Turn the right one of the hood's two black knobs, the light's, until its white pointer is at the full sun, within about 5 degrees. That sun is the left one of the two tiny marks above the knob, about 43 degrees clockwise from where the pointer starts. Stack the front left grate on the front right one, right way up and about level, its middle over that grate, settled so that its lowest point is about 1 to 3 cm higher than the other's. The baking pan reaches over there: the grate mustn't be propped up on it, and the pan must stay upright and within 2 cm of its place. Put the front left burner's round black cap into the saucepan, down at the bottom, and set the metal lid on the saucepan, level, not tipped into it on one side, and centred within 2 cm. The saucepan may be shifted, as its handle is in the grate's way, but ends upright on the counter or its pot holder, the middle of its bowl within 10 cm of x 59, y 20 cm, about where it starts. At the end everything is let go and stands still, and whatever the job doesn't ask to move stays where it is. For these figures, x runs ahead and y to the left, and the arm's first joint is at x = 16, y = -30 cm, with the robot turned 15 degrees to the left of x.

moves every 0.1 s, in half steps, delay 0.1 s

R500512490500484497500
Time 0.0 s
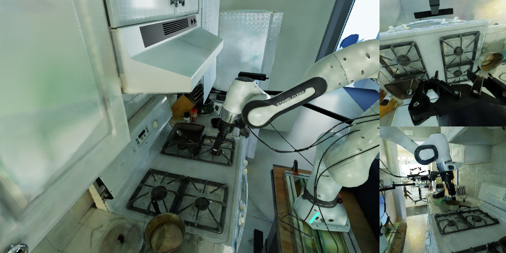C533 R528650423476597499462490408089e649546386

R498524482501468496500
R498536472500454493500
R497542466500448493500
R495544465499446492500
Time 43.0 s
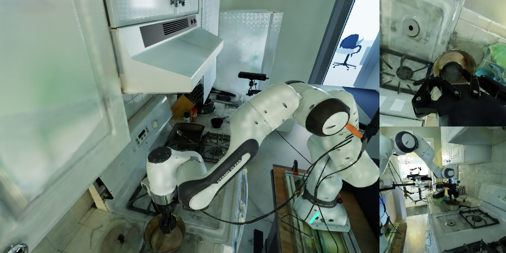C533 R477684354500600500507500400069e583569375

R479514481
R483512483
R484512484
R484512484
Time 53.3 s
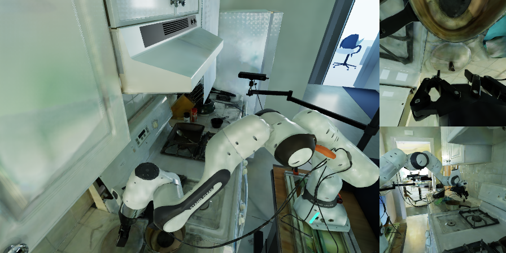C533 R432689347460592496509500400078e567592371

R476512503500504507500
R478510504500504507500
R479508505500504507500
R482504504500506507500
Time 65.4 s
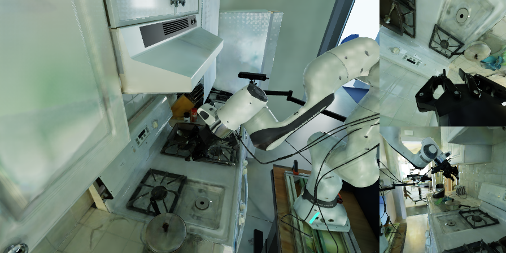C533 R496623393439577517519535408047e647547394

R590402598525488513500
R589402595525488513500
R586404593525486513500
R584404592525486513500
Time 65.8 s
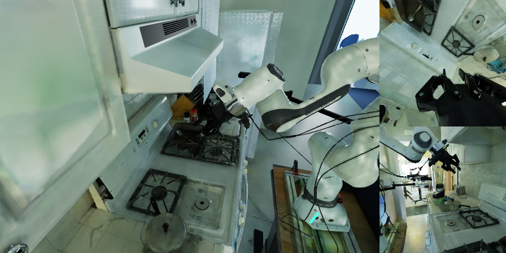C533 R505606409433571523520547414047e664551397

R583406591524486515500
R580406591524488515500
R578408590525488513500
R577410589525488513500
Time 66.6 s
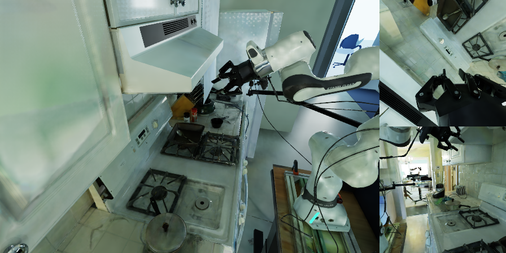C533 R524576437421555529521568429047e687564403

R553400594525488513500
R545400596525486513500
R535402596525486513500
R525402596524486512500
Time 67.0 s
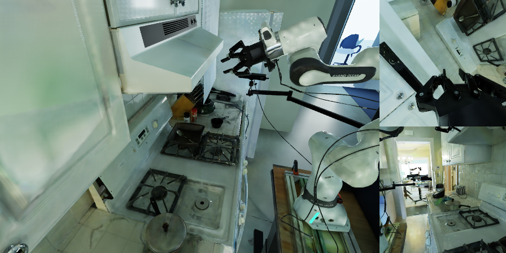C533 R533559453416545532519578440047e693570406

R519402597524486512500
R515400599524486512500
R514398601524486512500
R513398602524486512500
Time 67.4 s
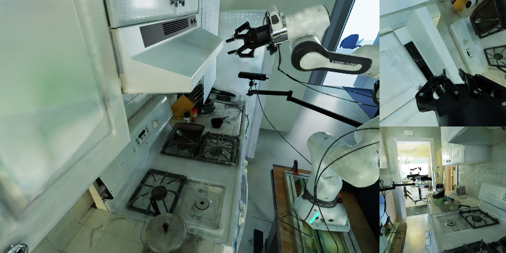C533 R538543468412534532516586451047e693573414

R510398603524486512500
R510398603524484512500
R508400603524484512500
R508400603524484512500
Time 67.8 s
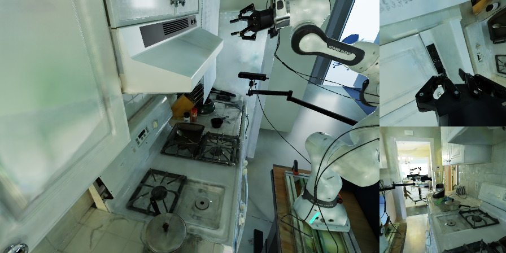C533 R543524486408523531511593465047e690576425

R499432570514486508500
R489466539507490505500
R482492512502492501500
R481504499
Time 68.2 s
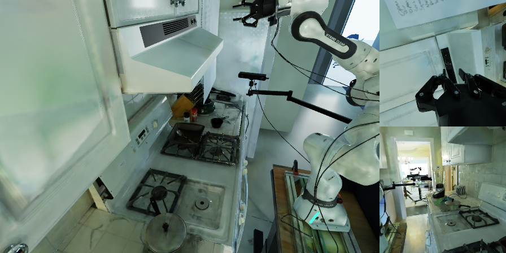C533 R545514496406517529509596472047e686579433

R481510496
R482510497
R484508498
R488506499
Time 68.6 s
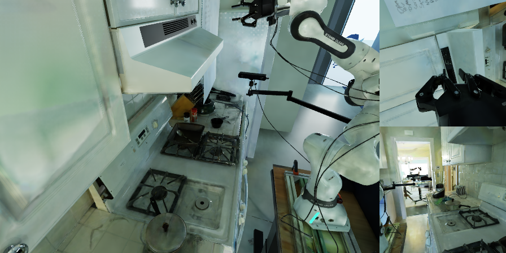C533 R544515495405518527510596472047e685579434

R494502501
hold
hold
hold
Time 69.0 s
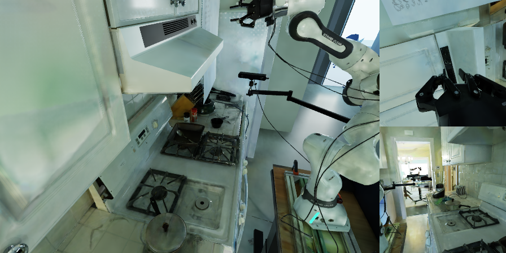C533 R543515495405518527510596472047e684579435

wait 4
R477506515
R451508531
R439510540503500500500
R422506550
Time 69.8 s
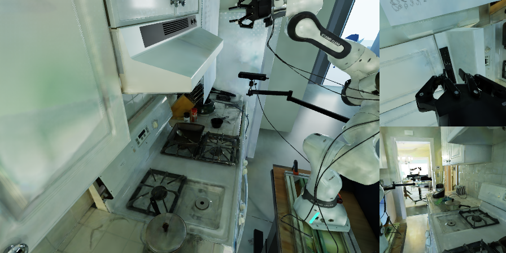C533 R539518498405519525511595472047e681579437

R416498556506504502500
R423492556506506502500
R421488559508506503500
R422488562508508503500
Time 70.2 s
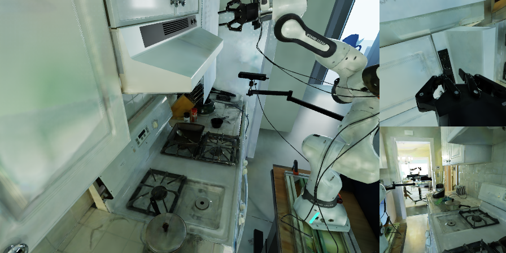C533 R529521503405520524513595472047e674578442

R430486561508508503500
R429488552508508503500
R433486543507508505500
R450484533507508505500
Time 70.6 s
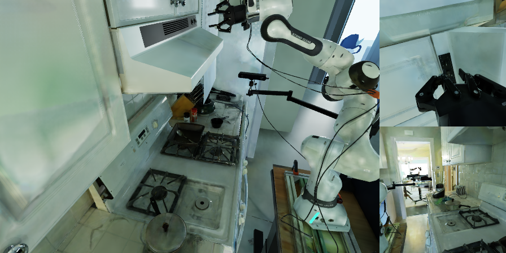C533 R519523510405520524513595473047e664576445

R456484528507508505500
R464484526505508503500
R474484523505508503500
R475484521505508503500
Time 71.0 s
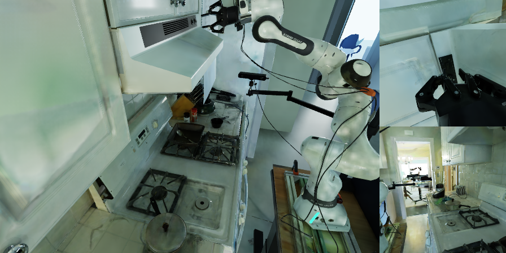C533 R512524512405520524513595473047e658575447

R476484520507508505500
R479486519507508505500
R480486518507506505500
R483488517504506505500
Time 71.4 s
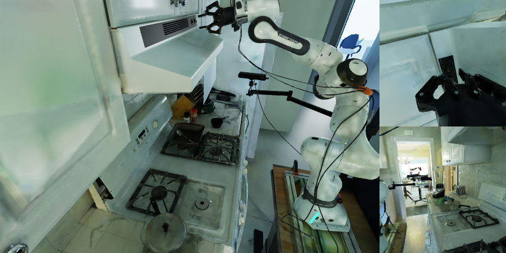C533 R508525513405520524514596474047e654575447

R486486517504506505500
R487486515504506505500
R487486515505508506500
R491484513507508505500
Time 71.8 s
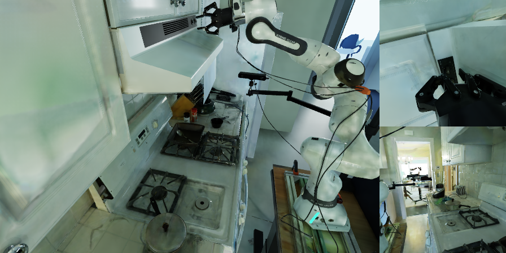C533 R506526514405520524514595473047e653575448

R495482514505508503500
R499480512505506503500
R501480513505506503500
R499482512505506503500
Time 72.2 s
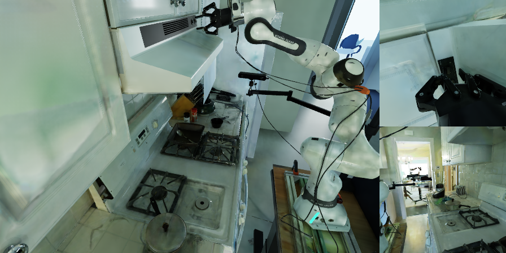C533 R505526514405520524513596474047e652575448

R499484512505506503500
R499486509504506505500
R498490506503504502500
R499496502
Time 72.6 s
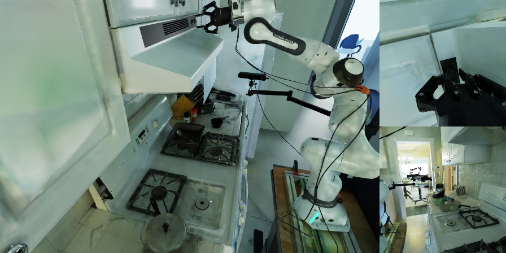C533 R505524515405518526512596475047e651574448

hold
hold
hold
hold
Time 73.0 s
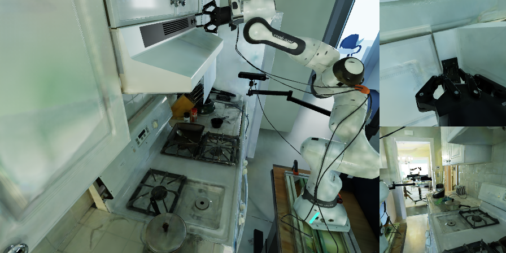C533 R505523516405518527511596476047e651573447

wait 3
R502500501497500500460
R502500501497500500460
R502500501499500502460
R502500501500500500466
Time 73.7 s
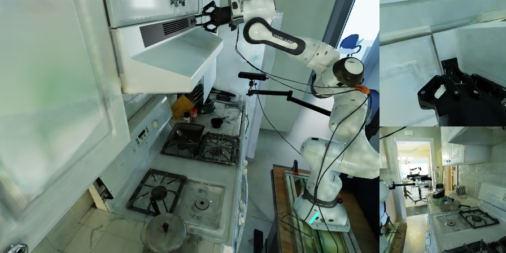C533 R505523516405518527511596475025e651573447

R502502501500500500476
R502502501500500500486
R500504500500500500491
R500504500500500500491
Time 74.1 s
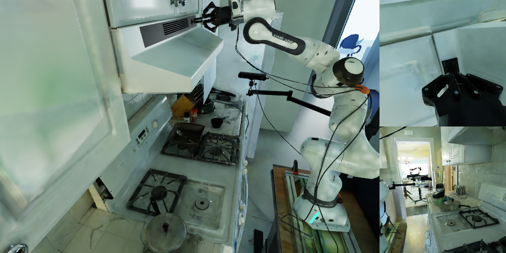C533 R505523516405517528511596475010e651573447

R500504500479504505491
R500504500457508512491
R500504500442510516491
R500504500436512518491
R500504500433514519491
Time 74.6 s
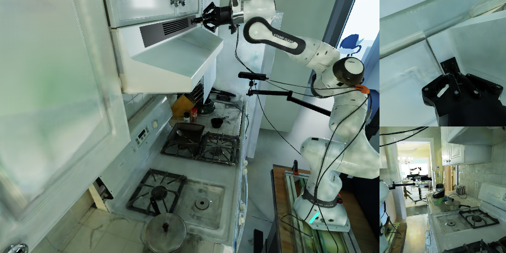C533 R505523516405517527503588452010e651573446

R500504500433514519491
R500504500431514517491
R500504500431516517491
R500504500452512512491
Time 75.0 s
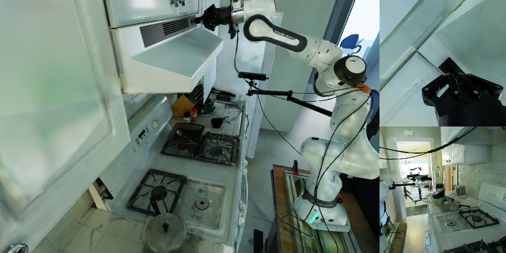C533 R505523516405517526491565425010e651570444

R500504500474508506491
R500504500489506502491
R500504500494504501491
hold
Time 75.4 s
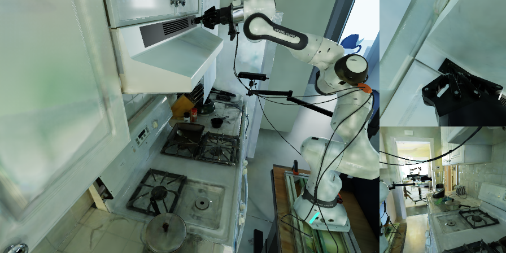C533 R505523516405517526488556418010e651569443

hold
hold
hold
hold
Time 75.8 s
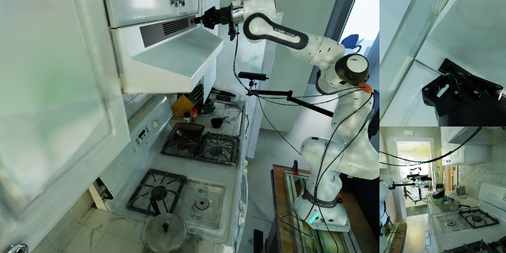C533 R505523516405517527487555418010e651568442

hold
hold
hold
hold
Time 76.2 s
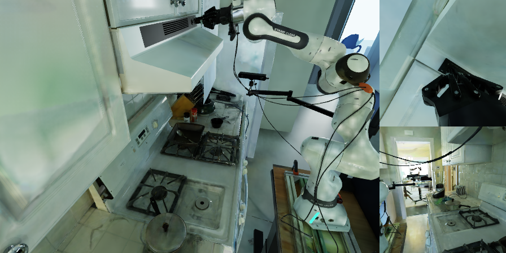C533 R505523516405517528486555418010e651567441

R500502500500500500531
R501502498500500500531
R501502498500500500530
R501498496500500500520
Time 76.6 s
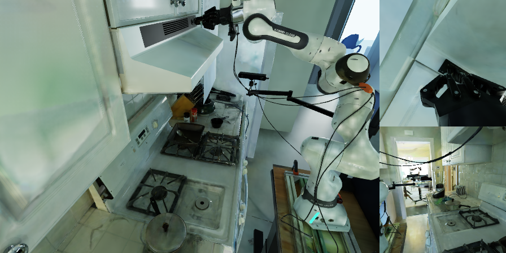C533 R505524516406518528486555418024e651567441

R520490489500500500511
R539486483
R557484479
R565484475
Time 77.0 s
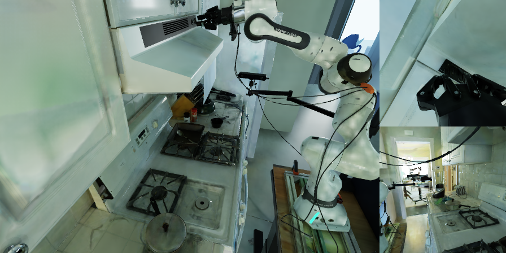C533 R509523516406518529485556418040e654567440

R560488474
R550492474
R540496475497494500500
R533498474497492500500
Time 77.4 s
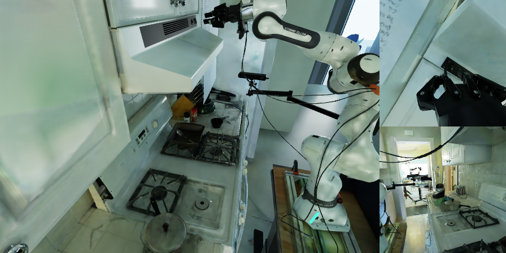C533 R516521515407517531483556419040e659566437

R529498476497492500500
R526496477497492500500
R526494477497492500500
R522494479497492500500
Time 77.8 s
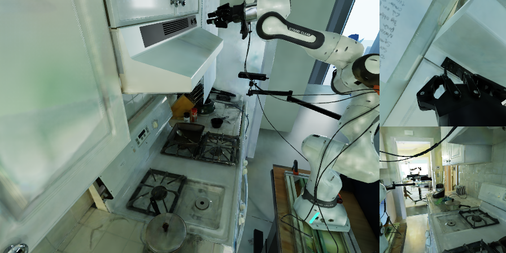C533 R520521513407517531483556419040e663566436

R522494479497492500500
R522494479497492500500
R518496481498492499500
R516496482498492499500
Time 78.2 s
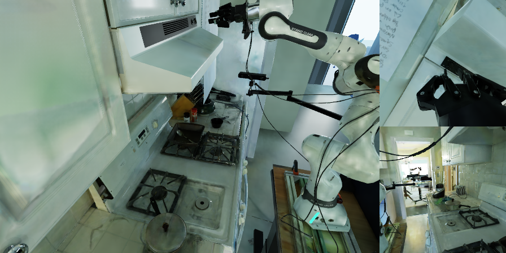C533 R521520513406517531483556419040e664567435

R512496484498492499500
R510496485498492499500
R510496485498492499500
R510496485498492499500
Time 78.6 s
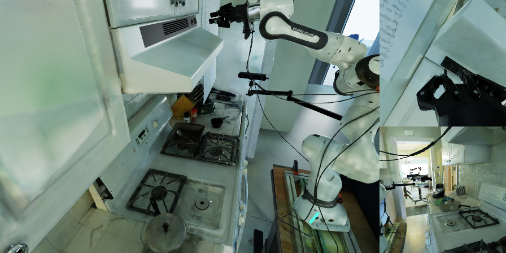C533 R522520512406517531483556419040e665567435

R511496488500494500500
R507498493
R504500498
hold
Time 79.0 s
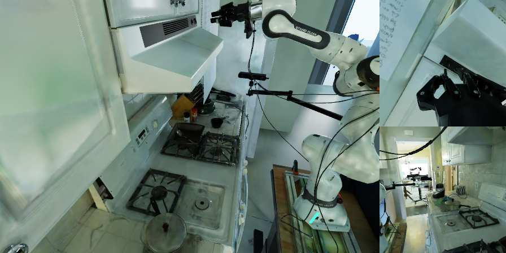C533 R523520511406517528485554417040e667568436

hold
hold
hold
hold
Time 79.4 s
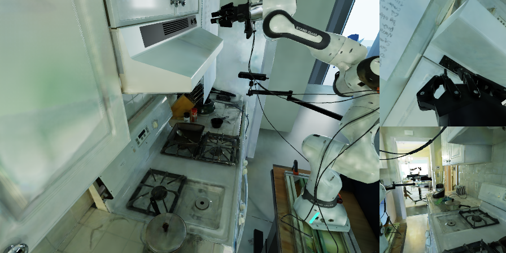C533 R523520510405517528486555418040e667569436

hold
hold
hold
hold
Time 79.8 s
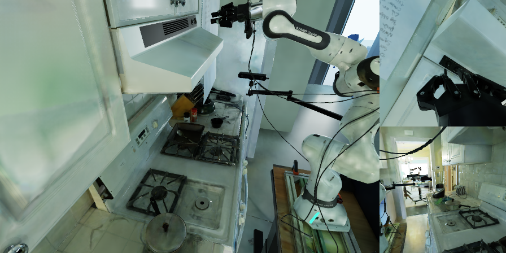C533 R523520510406517528486556418040e667569436

hold
hold
hold
hold
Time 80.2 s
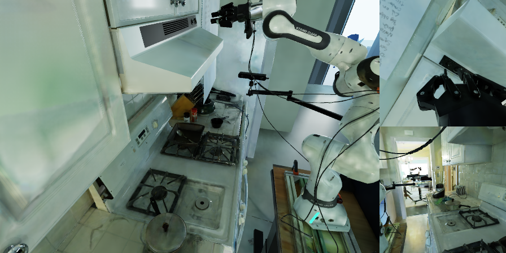C533 R523520510406517528486556418040e667569436

hold
hold
hold
hold
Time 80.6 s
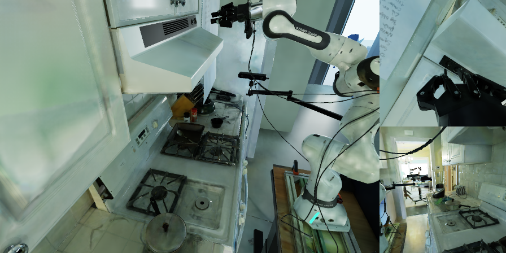C533 R523520510406517528486556418040e667569436

done
